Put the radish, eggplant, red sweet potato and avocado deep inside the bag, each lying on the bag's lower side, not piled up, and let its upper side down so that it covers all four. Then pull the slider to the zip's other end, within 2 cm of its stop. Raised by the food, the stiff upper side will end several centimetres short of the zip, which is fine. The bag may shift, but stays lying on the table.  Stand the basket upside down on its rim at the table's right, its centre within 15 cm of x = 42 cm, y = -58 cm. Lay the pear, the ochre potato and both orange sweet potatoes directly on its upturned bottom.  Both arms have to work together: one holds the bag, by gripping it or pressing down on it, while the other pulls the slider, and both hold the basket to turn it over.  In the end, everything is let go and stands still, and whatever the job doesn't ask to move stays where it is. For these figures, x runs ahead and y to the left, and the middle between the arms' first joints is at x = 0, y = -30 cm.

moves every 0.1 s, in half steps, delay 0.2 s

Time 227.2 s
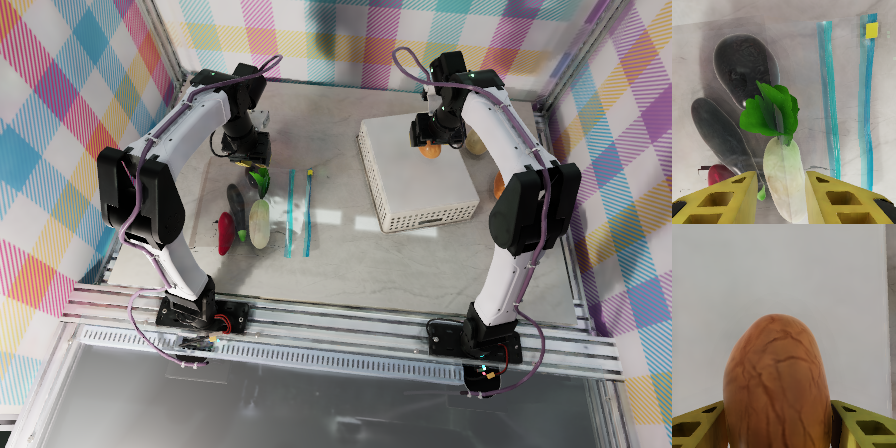C562 R555676403497594534599499512051 L457680384505599510599496490025

R441536532 L486512497487492509500
R465538530 L488512501489496509500
R484532522 L490514501491498509500
R488524521506504501490 L492514503491500509500
R488524519506504501490 L492514503491500509500
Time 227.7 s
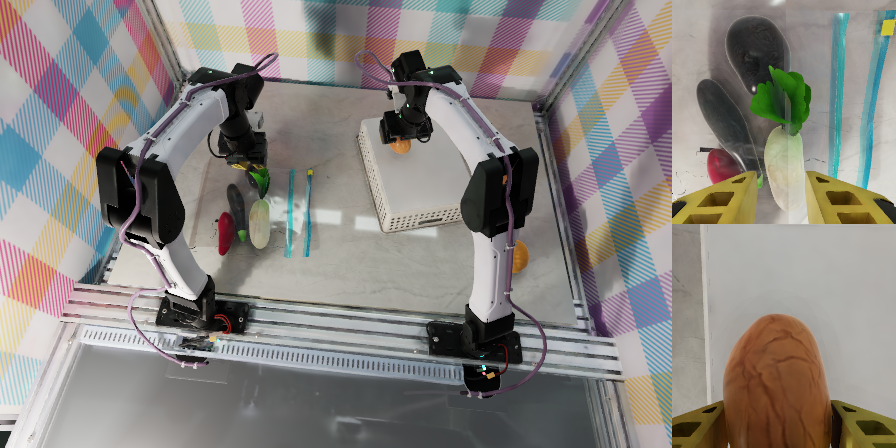C562 R544683409496595532598498519051 L456680382503600508600497496025

R489530513 L492514503491500509500
R489528511 L492514503491500509500
R489528511 L492514503491502509500
R489522511 L492514503491502509500
R489518511504502504490 L492514505491502509500
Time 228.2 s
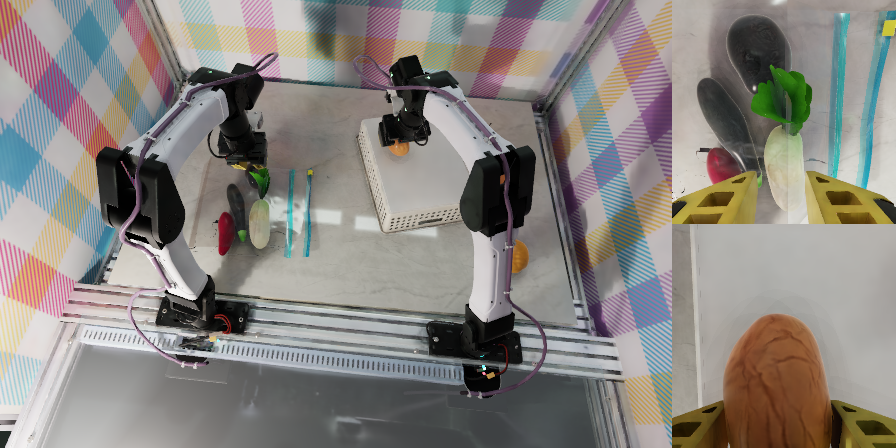C562 R544686409496594533598498518051 L456680382503600508600497497025

R489514511 L492514505491502509500
R489510511 L492514505491502509500
R489506511 L492514503491502509500
R489506509 L492514503491502509500
R489506509 L492512501493502507500
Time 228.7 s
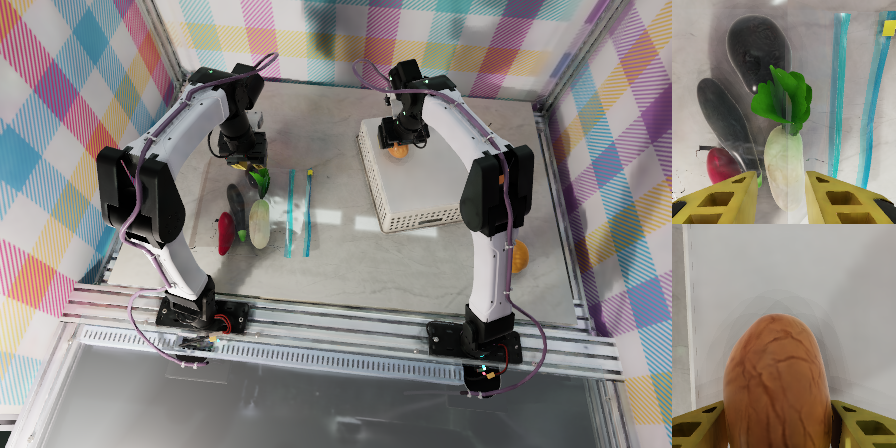C562 R544688410496594533598498518051 L456680383503600507600497497025

R489506507 L494508501495502507500
R491506507 L494508501495502507500
R491506507 L494508501494502505500
R489506507 L494508501494502505500
R491506507 L496508500494502505500
R491506507 L496508500494502505500
R491506507 L496508500494502505500
R491506507 L496508500494502505500
R491506507 L494508501494502505500
R490506505 L496506500494502505500
R492506503 L496504500
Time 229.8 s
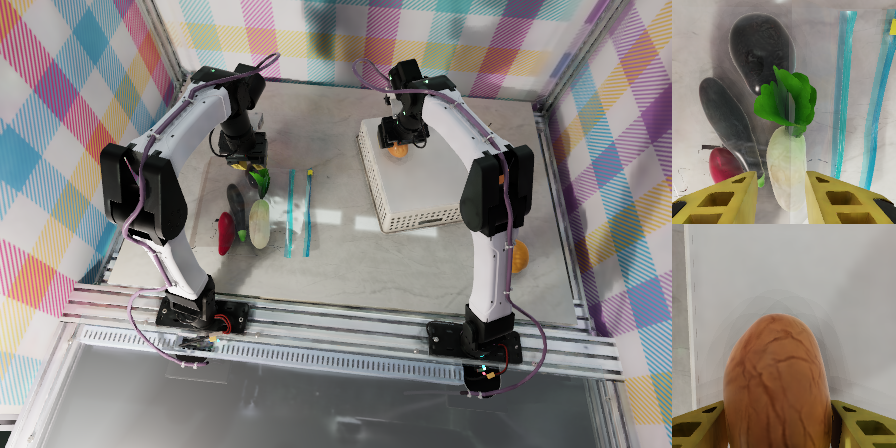C562 R543688410495594534598498518051 L456681383501600505600499497025

R492506501 L496502500
R494504501 L496502500
R494504501 L496502498
R496504500 L496502500
R496504500 L496502500
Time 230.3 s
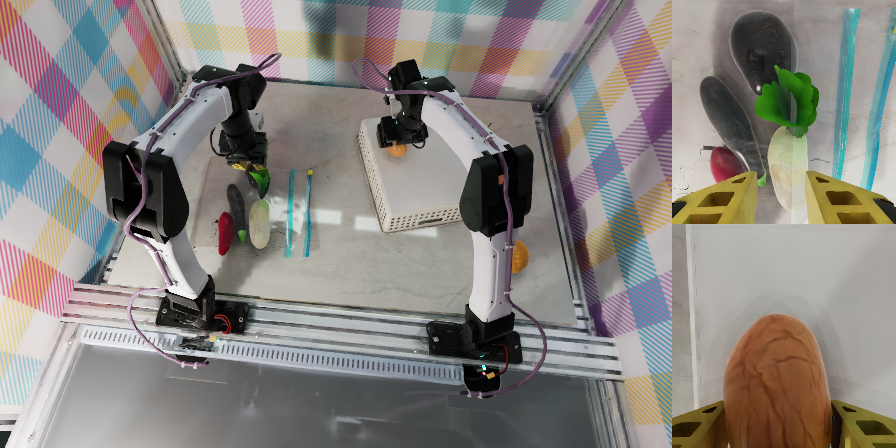C562 R543688411495593535598499517051 L455681383500600504600500497025

R496504500 L496502500
R496504498 L496504500
R496504498 L498504500
R496504500
R498504500
R498504500
R498504500500500500520
R498504500498500500520
R498504500498500500518
R498504498
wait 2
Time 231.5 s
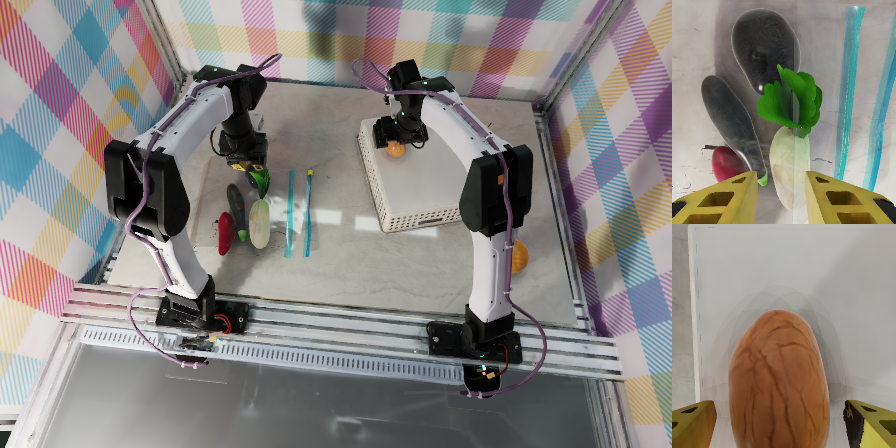C562 R543688411495593535598499517069 L455682383499600504600501497025

R499490494
R499476490
R500452482
R501426472
R523402468502502502500
R547388463
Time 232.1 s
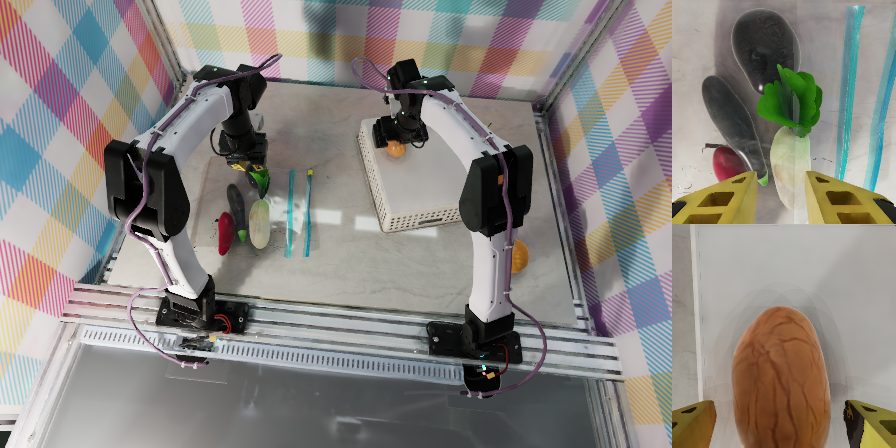C562 R542686410495594535598499517069 L455682383499600504600501497025

R598396478507506505500
R641402500515510509500
R674422515519510510500
R674446517517506510500
R655474525519500510500
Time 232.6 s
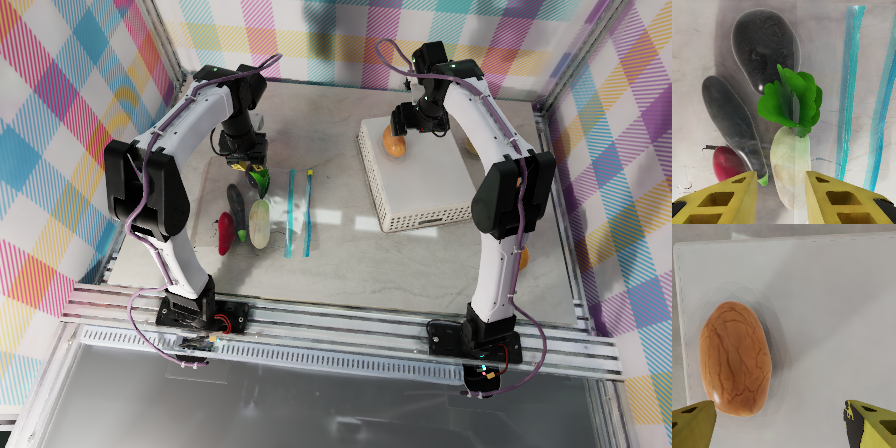C562 R561674410497592538600500508069 L455682383499600504600501497025

R640490531521496510500
R626518532523494510500
R618538537527494509500
R594552535525492508500
R576552535525492506500
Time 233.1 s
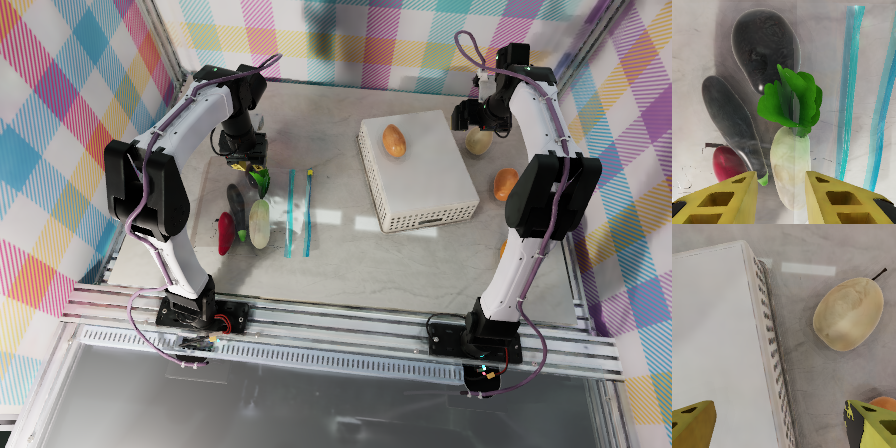C562 R594681414496590543600505499069 L455682383499600504600501497025

R551540533522490504500
R539540526518490504500
R528530521515490505500
R526520516514492503500
R517510512512492503500
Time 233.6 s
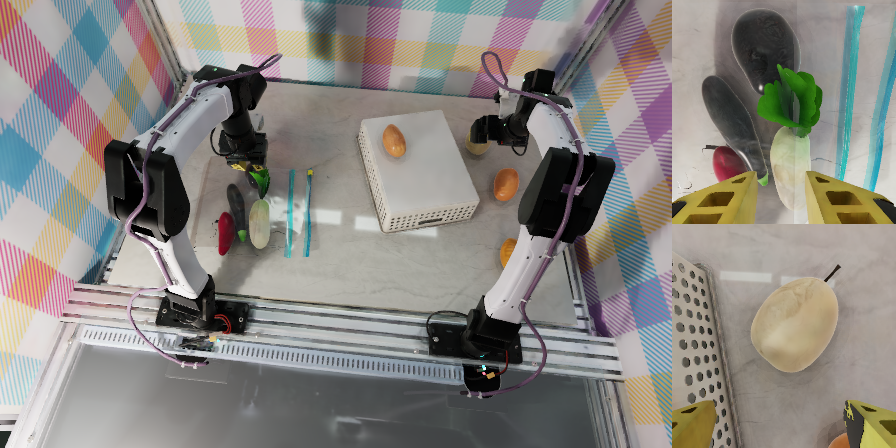C562 R606692416494587549600508498069 L455682383499600504600501497025

R513506509510492503500
R507500509508494503500
R507500507506494503500
R504502504504494502500
R504502502502494502500
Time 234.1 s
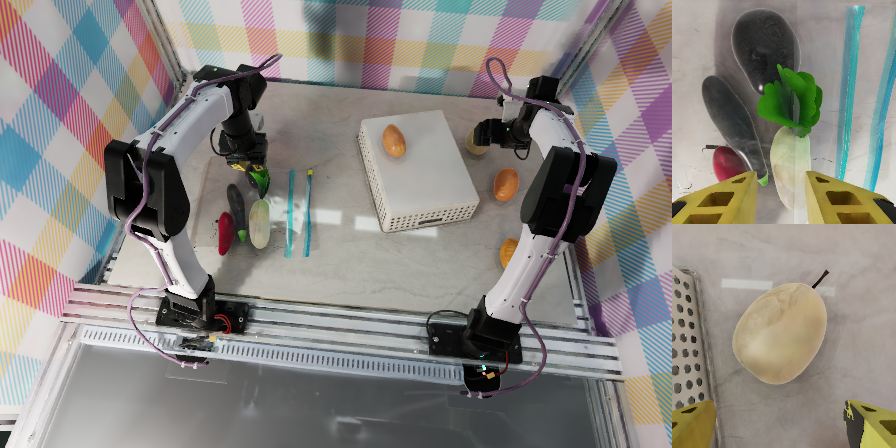C562 R608693418494585553600508499069 L455682383499600504600501497025

R504502502502494502500
R504502502502494502500
R504502502502494502500
R504500502502494504500
R504500502502496504500
hold
R500496502
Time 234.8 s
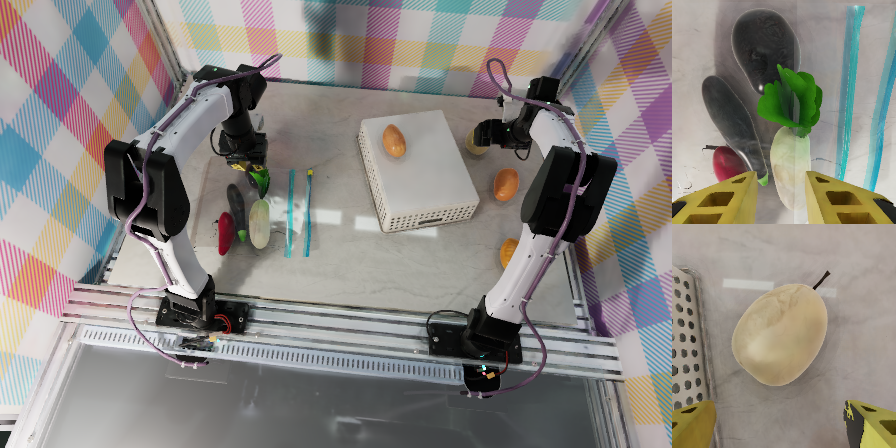C562 R609694418493585552600508500069 L455682383499600504600501497025

R498496502
R500496502
R500496502
R500496502
R500496502
R500496502
R500496502
R500496502
hold
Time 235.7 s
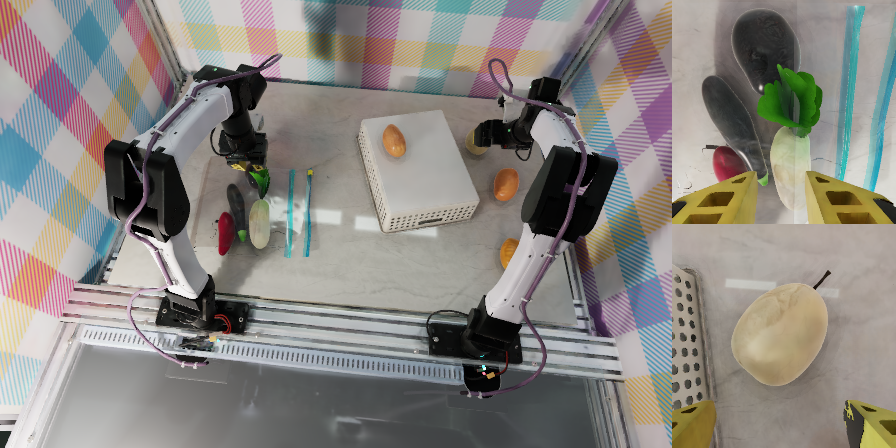C562 R609694418491585553600509501069 L455682383499600504600501497025

hold
hold
R495512515498510502525
R491528529494520505525
R488540541490528505513
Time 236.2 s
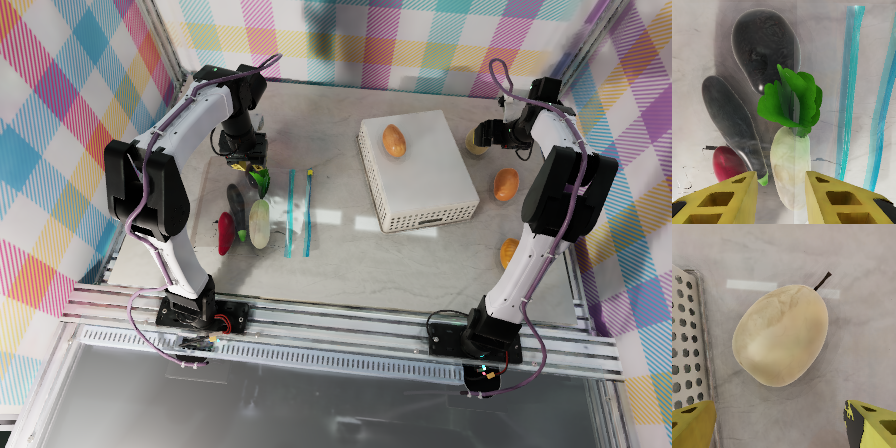C562 R608694418491584553600510501081 L455682383499600504600501497025

R489542549490532505500
R488534547494526501500
R496524537498522498500
R503518530500518496500
R506506525502514496500
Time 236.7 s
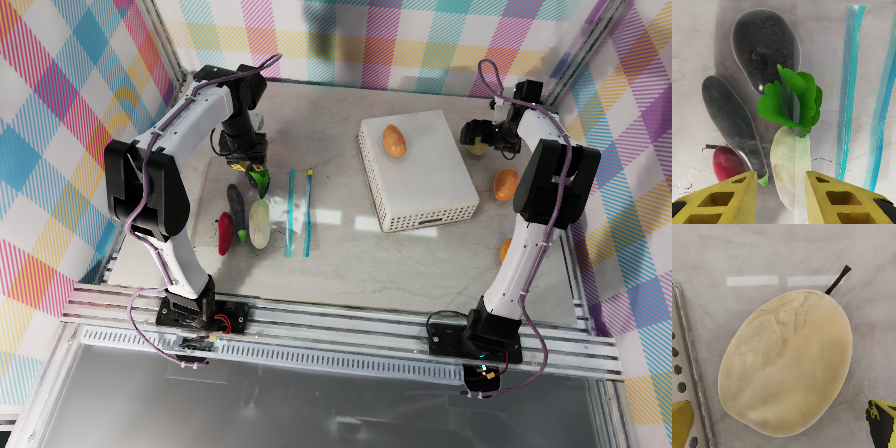C562 R606705424492587548598515490094 L455682383499600504600501497025

R505502528504510496500
R503500526503508494500
R501502526503506494500
R500504524501506494500
R500504524501506494500
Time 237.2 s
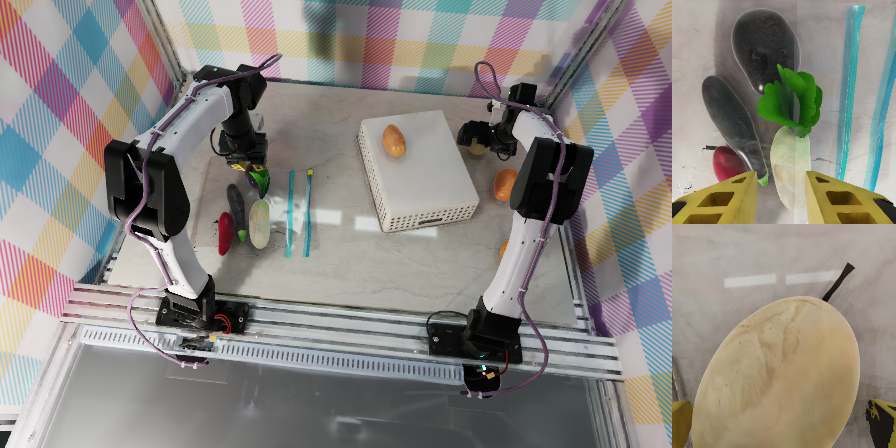C562 R606709426493588548598515487094 L455682383499600504600501497025

R500504524503506494500
R500502522503506494500
R500498518503506494500
R500494516501506494500
R499492514501506494500
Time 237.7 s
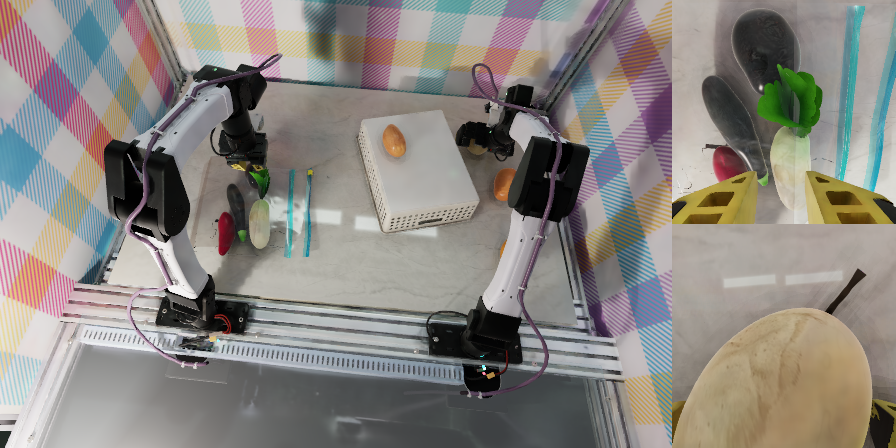C562 R606711428493587548598515487094 L455682383499600504600501497025

R499492514501506494500
R499492512502506496500
R499492512502506496500
R499492512502506496500
R499492512502506496500
R499492512502506496500
R499492510502506496500
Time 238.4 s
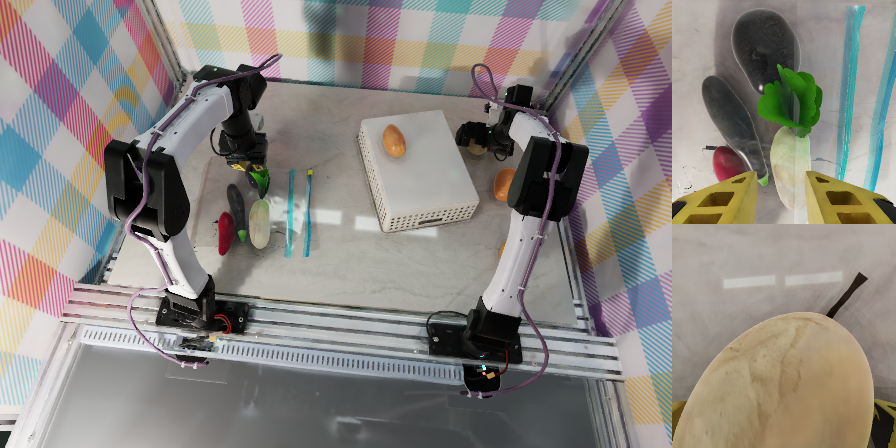C562 R606711428493587548598515486094 L455682383499600504600501497025

R501496508500504496500
R502498504
R504500502
R502502496
R502502496
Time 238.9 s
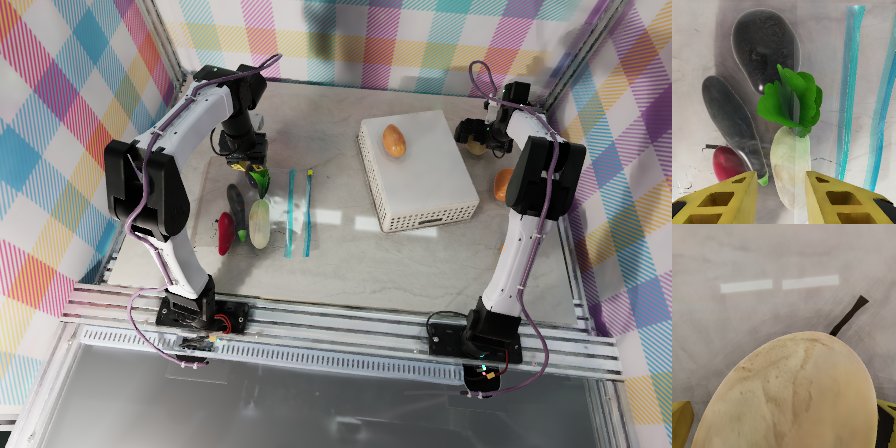C562 R606710430496587549598513485094 L455682383499600504600501497025

R502502496
R502502496
R502502496
R502502496
R500502496
R500502496
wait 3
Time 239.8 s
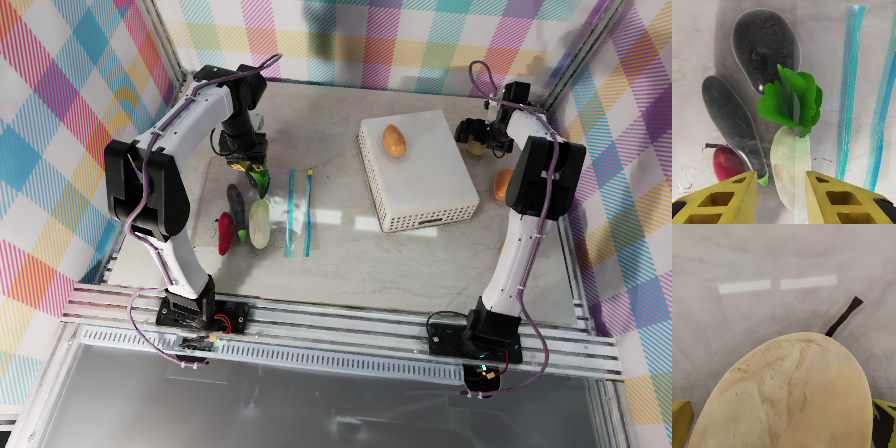C562 R606710430497587549598513484094 L455682383499600504600501497025

hold
R498502496498500500460
R500502496498500500460
R500502496498500500460
R500502498500500500460
R500502498500500500460
R500502498500500500460
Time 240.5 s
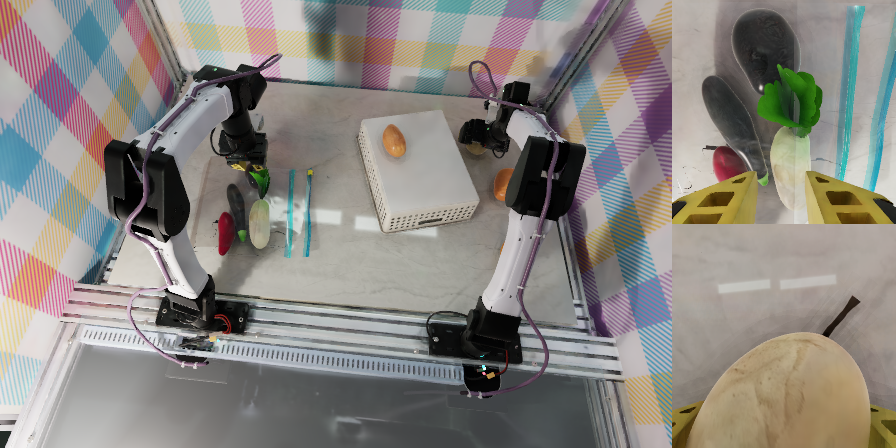C562 R606710430497587549598513484071 L455682383499600504600501497025

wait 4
R499488490
R500474484
R501448468
R500420454
R487380447500496500490
R473346454502492500490
R454336462504486500490
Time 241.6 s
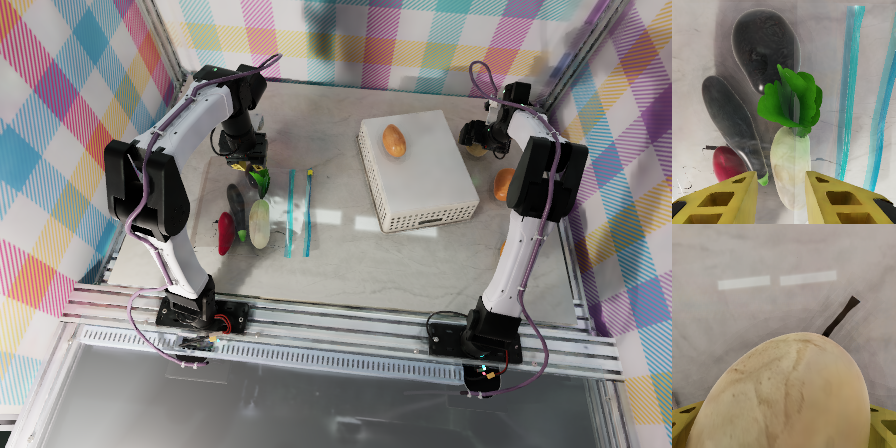C562 R606706426496588547598513484071 L455682383499600504600501497025

R433336468504480500490
R402360463504472500490
R383384455502466500490
R372420446500462500490
R368442446502460500490
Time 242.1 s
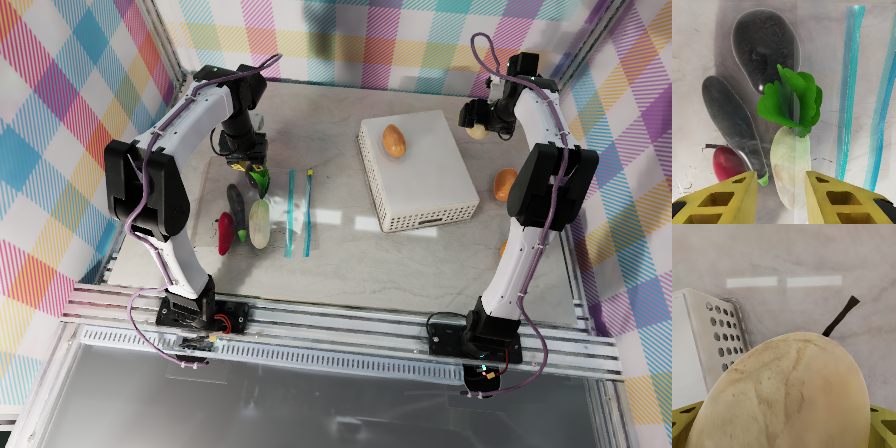C562 R593684422492588547599512494070 L455682383499600504600501497025

R389470454504464502490
R410496460502470502490
R446508483504480504490
R470508505508488503490
R485498513512492503490
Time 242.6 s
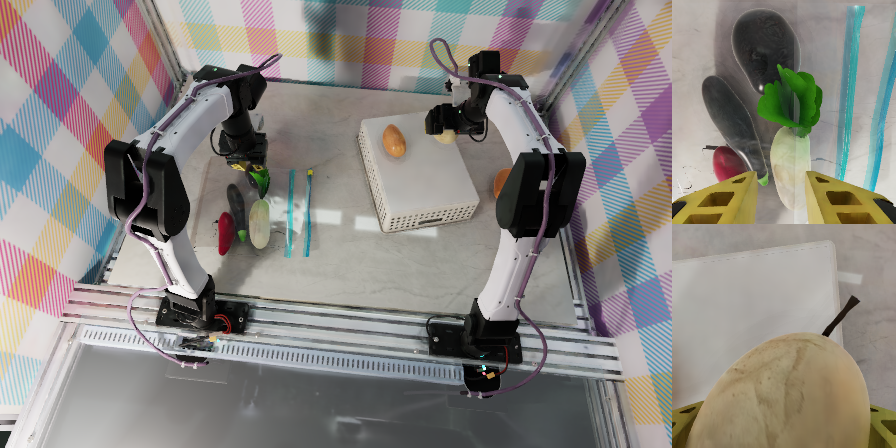C562 R572684415484590541599512512070 L455682383499600504600501497025

R489498511512492503490
R491506507508492503490
R490508503508492503490
R490504505508492503490
R490504503506492503490
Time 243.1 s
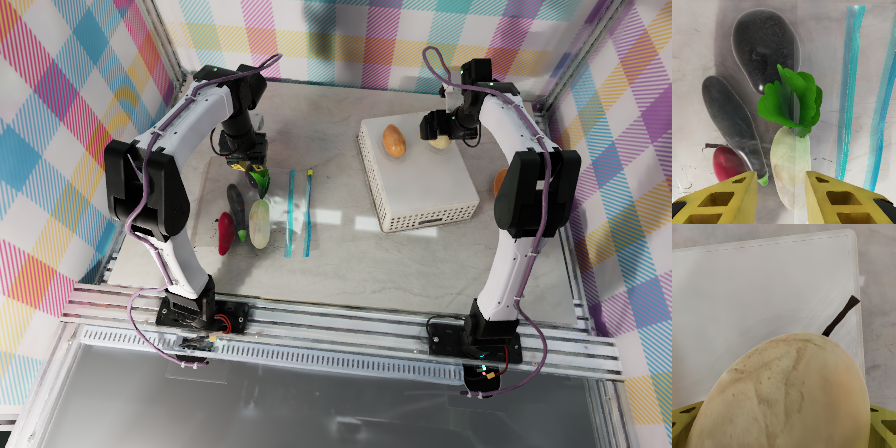C562 R571687416484589543599511512070 L455682383499600504600501497025

R490498505508492503490
R490498503508492503490
R490498501506492503490
R490492501506492503490
R490494499504492504490
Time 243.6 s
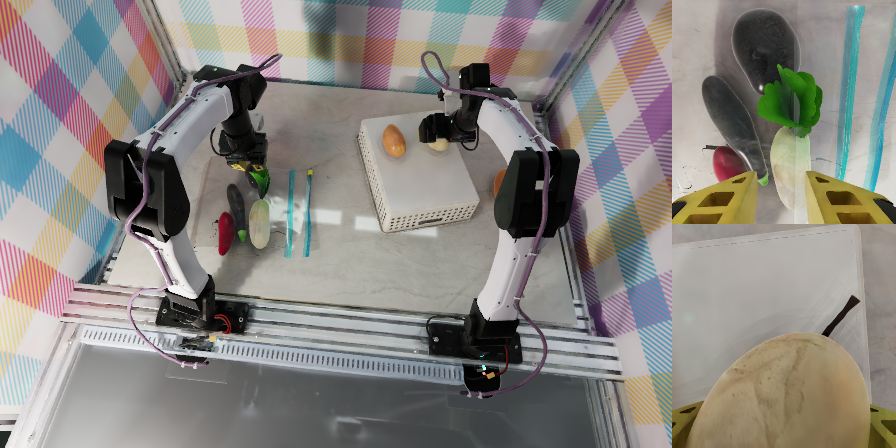C562 R571690417484588544599511513070 L455682383499600504600501497025

R490494499504492504490
R490494499504492504490
R490494497504492504490
R490492499504492504490
R492494497504494504490
R492494497502494504490
R492494497502494504490
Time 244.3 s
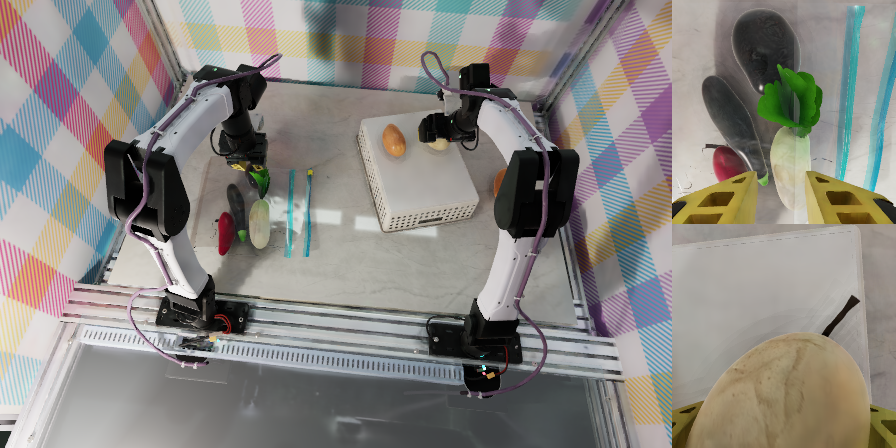C562 R571690417484588545598511513070 L455682383499600504600501497025

R491494495502494504490
R491494495502494504490
R491494495502494504520
R491494495502494504520
R491494495502494504518
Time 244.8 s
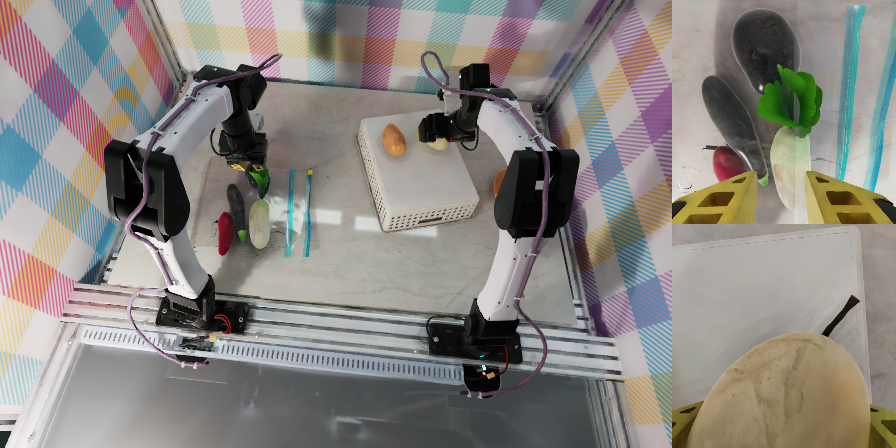C562 R571690417484588545598511513072 L455682383499600504600501497025

R492488499504494504500
R496482502504496502500
R498482502
R502472496
R505460489
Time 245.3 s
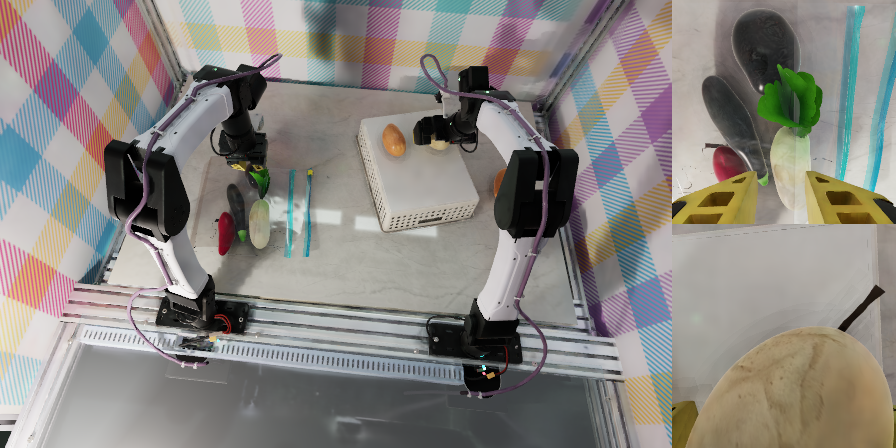C562 R570691416481588544598513516089 L455682383499600504600501497025

R510438479
R515416466
R533394451502504500500
R546384439500508498500
R592398429491524495500
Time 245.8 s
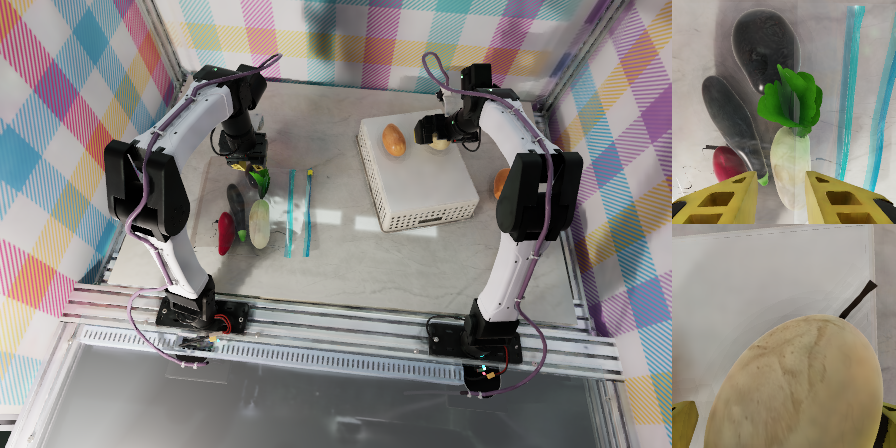C562 R570685413481588544598513517089 L455682383499600504600501497025

R627422421483536492500
R650458413475546488500
R660482408468550485500
R650522411468550483500
R639548418470548483500
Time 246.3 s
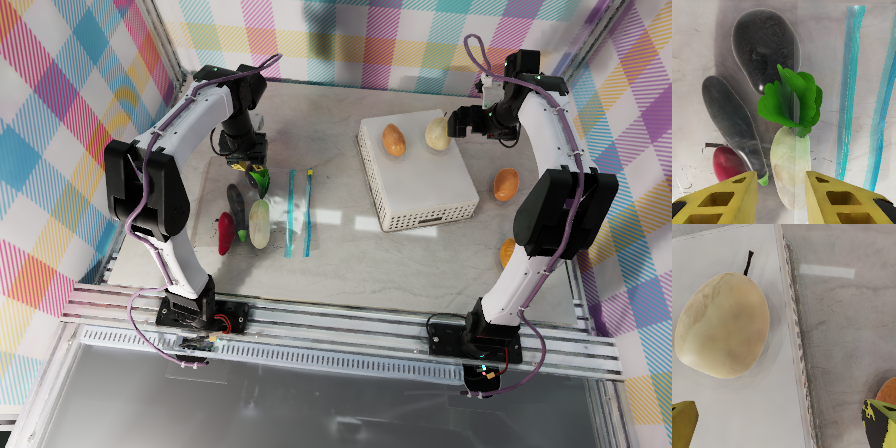C562 R591674402491591540599511498089 L455682383499600504600501497025

R610568429477540486500
R588580437479534488500
R566560459489526487500
R556538477497522486500
R547522485501518488500
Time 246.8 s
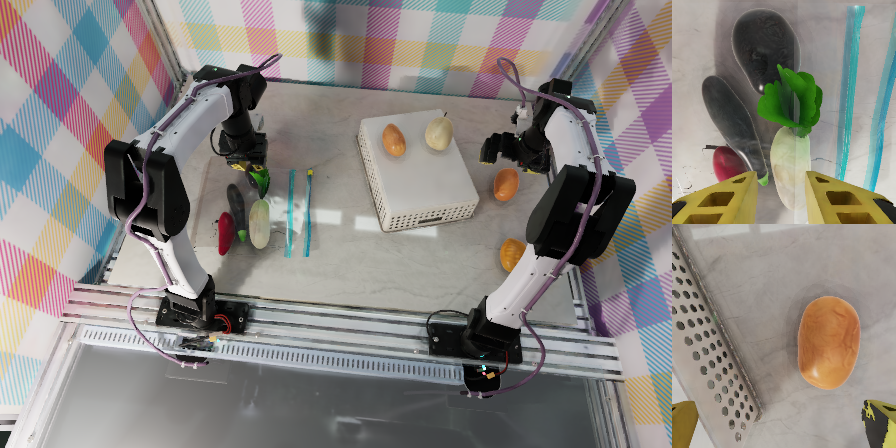C562 R610689389502597524597504477089 L455682383499600504600501497025

R543514486501516490500
R537504486501514490500
R533498489501514490500
R527494489499512490500
R525490488499512492500
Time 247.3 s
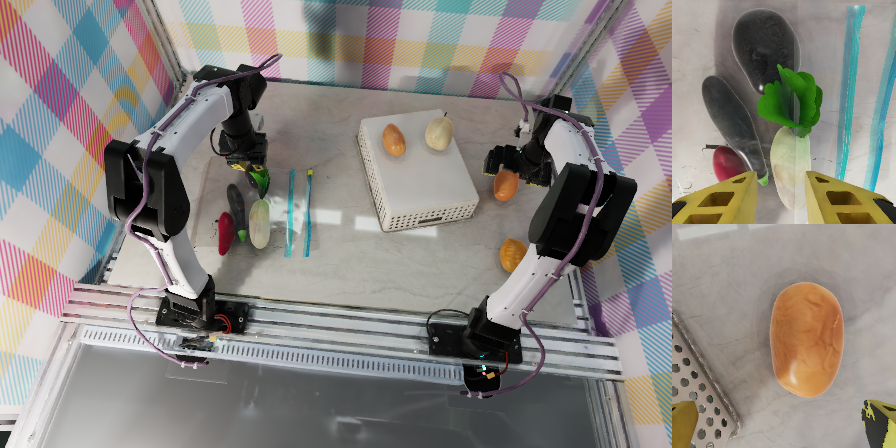C562 R613694387505597524596502473089 L455682383499600504600501497025

R523488488499512492500
R523490488499512492500
R523490486497512492500
R523488486497510492500
R523488486497510494500
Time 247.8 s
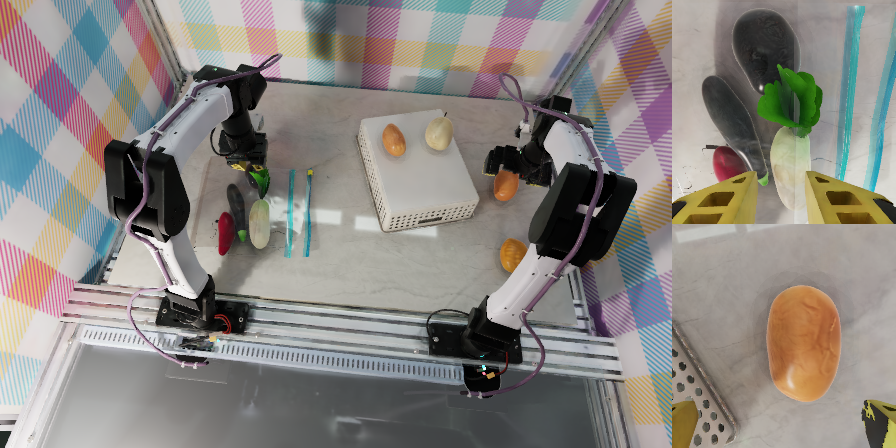C562 R614694388505597525596502473089 L455682383499600504600501497025

R521488486497510494500
R521488486497510494500
R521488486497510494500
R521488486497510494500
R521488486497510494500
R521488486497510494500
R521488486497510494500
R517488488497510494500
R511488491499506494500
R503490494
R501492494
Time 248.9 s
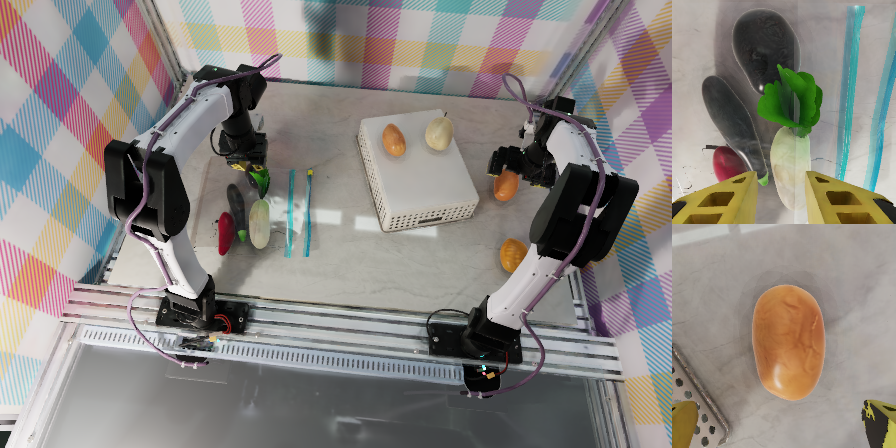C562 R616694387508597524595499469089 L455682383499600504600501497025

R499496494
R499498494
R499500494
R497500494
R497502494
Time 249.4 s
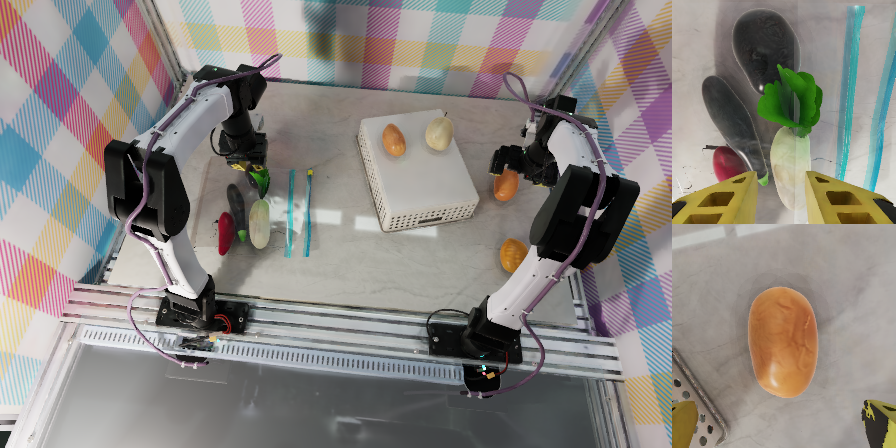C562 R617693387510596525595498469089 L455682383499600504600501497025

R497504494
R497504494
R500522502496500502500
R503538510
R504556518496500504500
R506574524496500504500
R506586525494500505500
R506584522494500505500
R506572522
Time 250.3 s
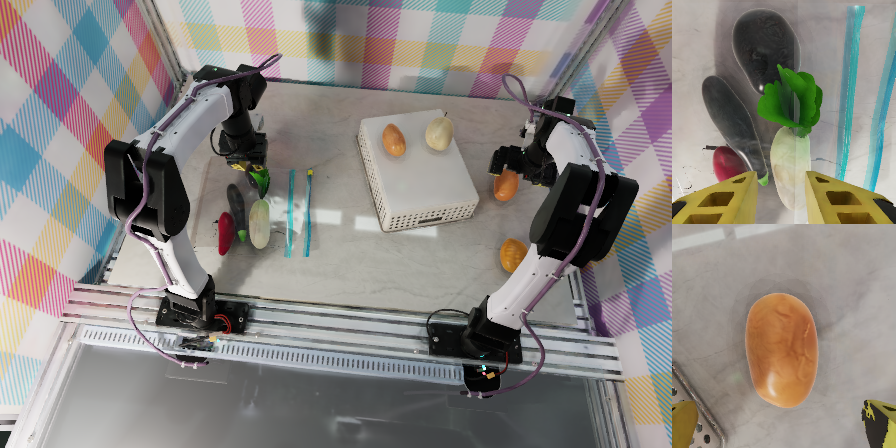C562 R617697388510597524595498468089 L455682383499600504600501497025

R504554518
R504552516
R501552512
R501556512
R501558510496500504500
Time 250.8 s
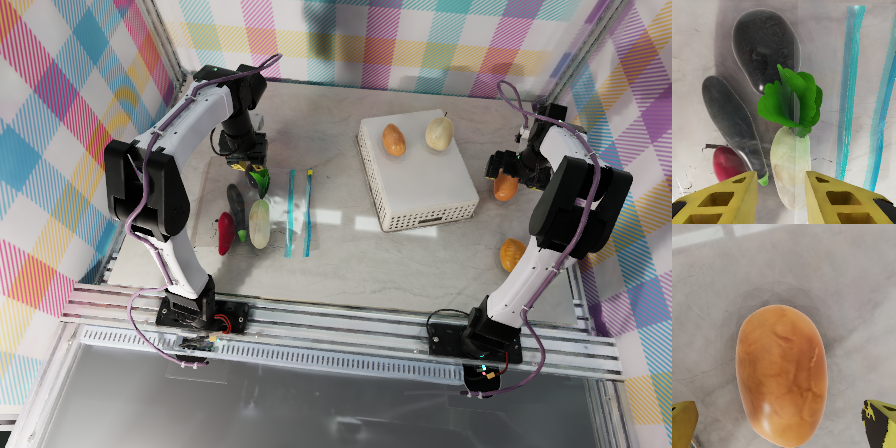C562 R618702390510596525595498468089 L455682383499600504600501497025

R501558510496500504500
R501556508496500504500
R501552508496500504500
R499546506496500504500
R499542506496500504500
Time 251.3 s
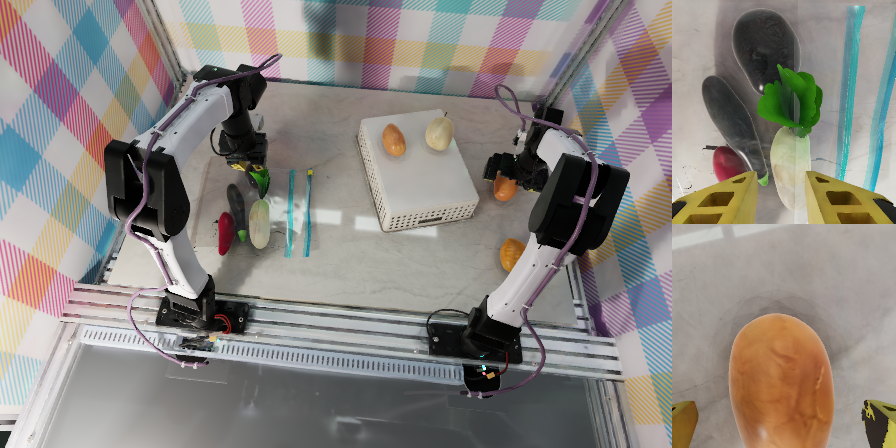C562 R618706391510596525595498468089 L455682383499600504600501497025

R498540504496500504500
R498540502494500505500
R498540502494500505500
R498540502494500505500
R498540502494500505500
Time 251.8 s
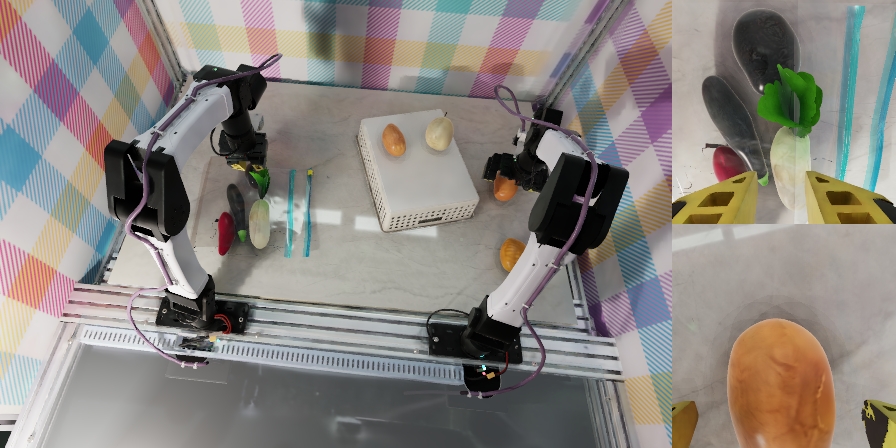C562 R619706392510596525595498468089 L455682383499600504600501497025

R498538502494500505500
R498538502494498505500
R498532502496498504500
R498522504
R498520504
R498520502
R496520502
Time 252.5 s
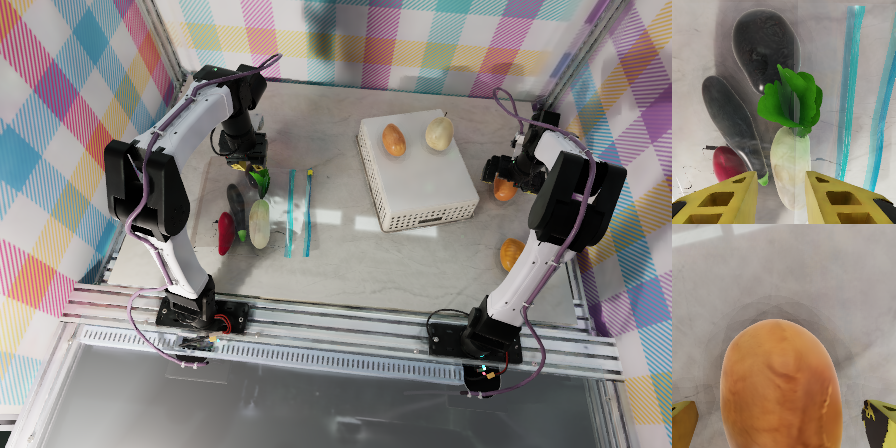C562 R619709392510597524595498468089 L455682383499600504600501497025

R496520500
R496518500
R496518500
R496518500
R496518500
R496518500
R496514498
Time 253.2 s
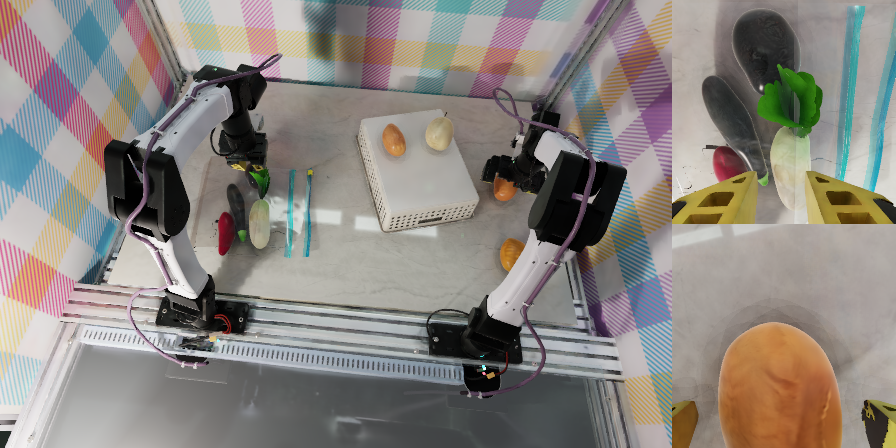C562 R619709392510597524595498468089 L455682383499600504600501497025

R496508498
R498502500
hold
hold
R496498502
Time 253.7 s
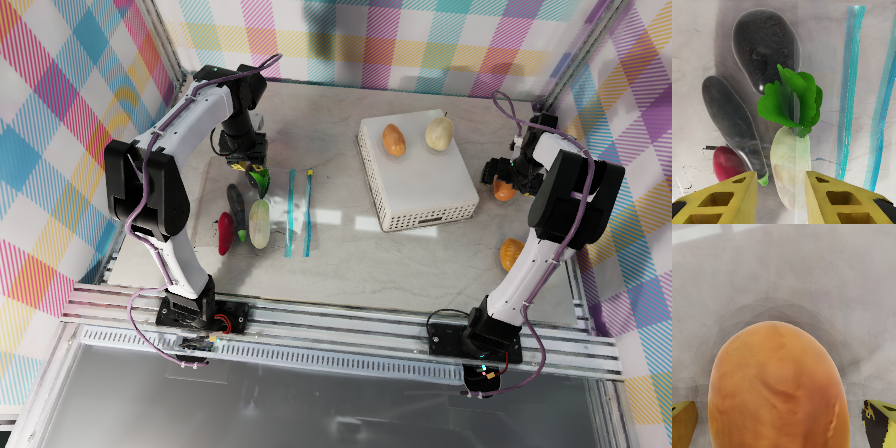C562 R619711391510597523595498467089 L455682383499600504600501497025

R496500502
R496498502500500502460
R496498502500500502460
R496498502500498502460
R496498502500498502460
R496498502500498502460
R496498502500500502460
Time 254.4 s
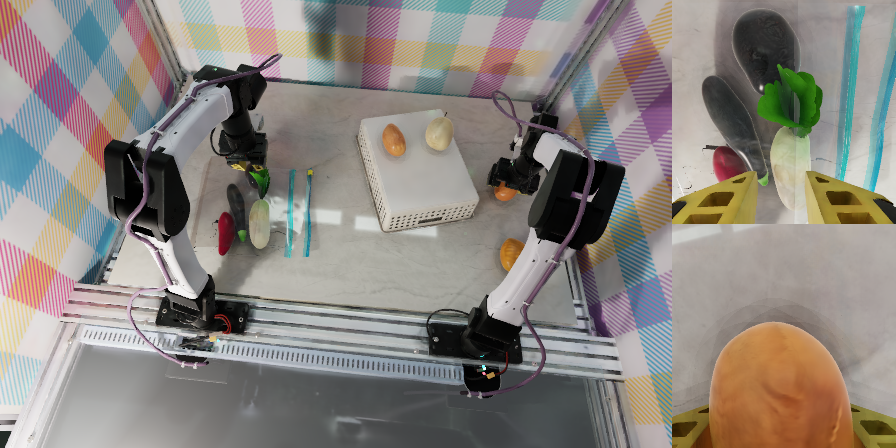C562 R619711391509597522595498467053 L455682383499600504600501497025

R496498502500500502460
R496498502
R496498502
R496498502
R496498502
R496480498
R496462496
R493428489
R490396483
R479352486504496500490
R467318487506494497490
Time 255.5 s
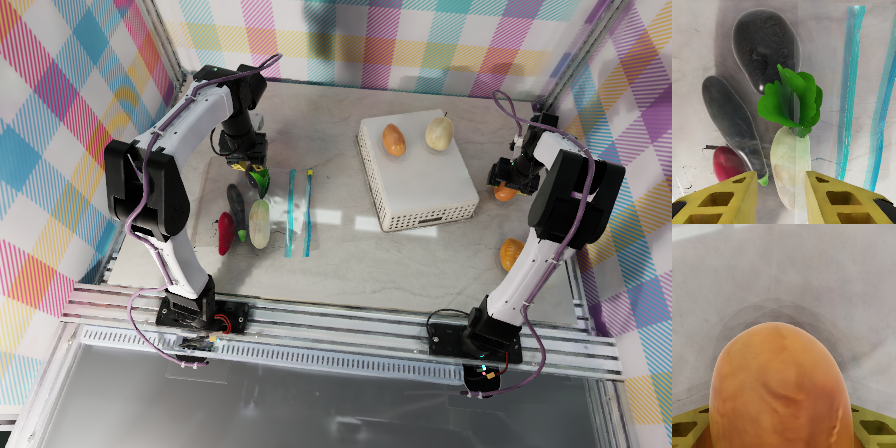C562 R618709390508598520595499468053 L455682383499600504600501497025

R435318490508488497490
R402340483502482498490
R363388471496474500490
R350424468494474501490
R347450460496474498490
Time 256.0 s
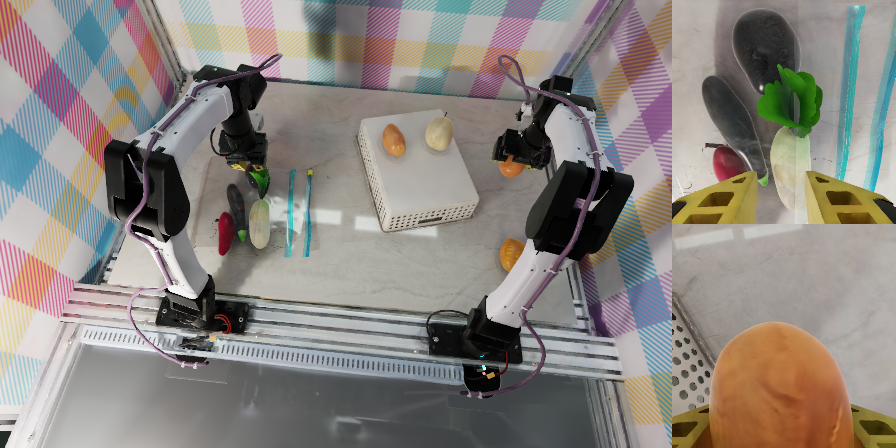C562 R606683393506596526597500477053 L455682383499600504600501497025

R352458462500474498490
R355466458502476498490
R361474453502476496490
R365482455502476496490
R367486457503476494490
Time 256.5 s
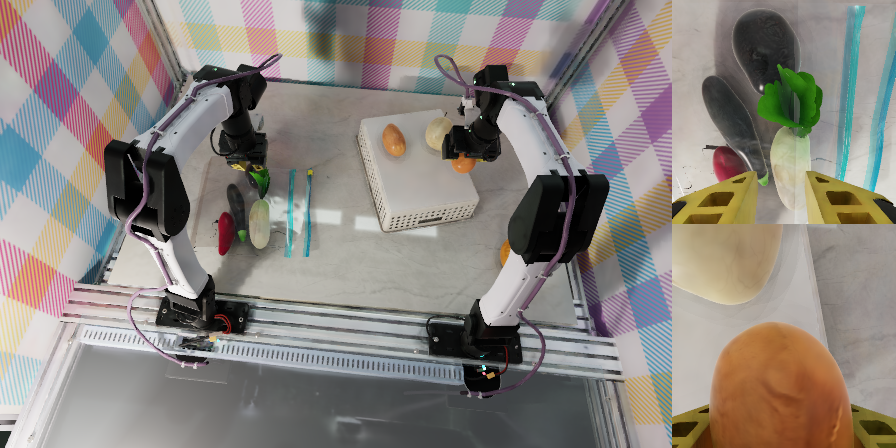C562 R573679390498597524600502501053 L455682383499600504600501497025

R390492464503482494490
R411500472505486493490
R452514487505496493490
R480528500505500493490
R499528508507504493490
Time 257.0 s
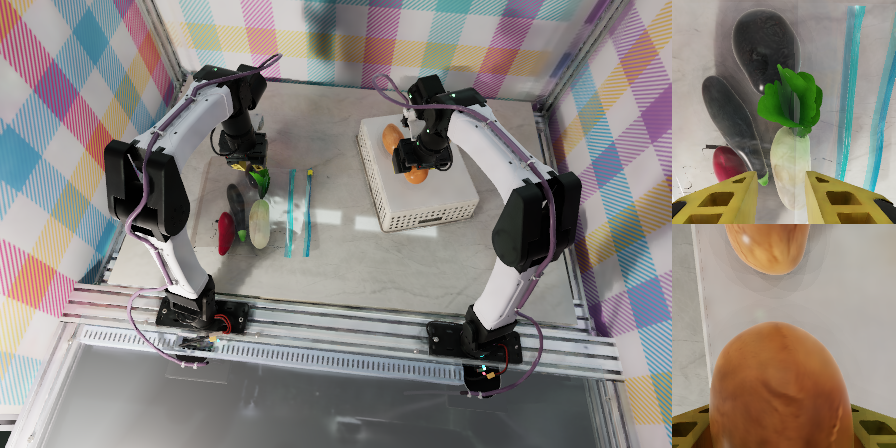C562 R547681383493598521598503519053 L455682383499600504600501497025

R503524512507504493490
R503522510507504493490
R503520510507502493490
R505518508507502493490
R505516508505502493490
